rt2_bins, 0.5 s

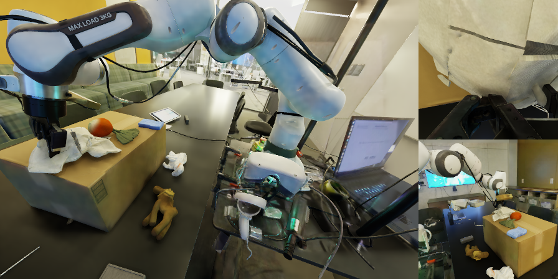R 715 374 310, 6 24 -97, -98 19 -1, 44. Camera 198 563 625, 17 -84 -52, -95 -28 15

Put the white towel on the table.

0 128 128 186 128 128 128 242
